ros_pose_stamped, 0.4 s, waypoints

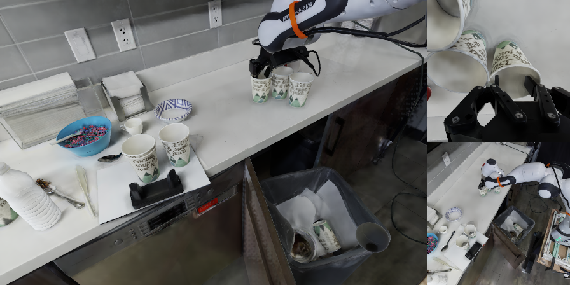R 818 -72 104, 37 -3 -93, 9 100 0, 52. Camera 160 519 517, 67 -36 -65, -52 -85 -7
pose: {position: {x: 0.8178, y: -0.0716, z: 0.1038}, orientation: {x: 0.042, y: 0.981, z: -0.009, w: 0.189}}
gripper: {position: 0.0524}

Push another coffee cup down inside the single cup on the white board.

pose: {position: {x: 0.8146, y: -0.0701, z: 0.1059}, orientation: {x: 0.041, y: 0.981, z: -0.007, w: 0.189}}
gripper: {position: 0.0527}
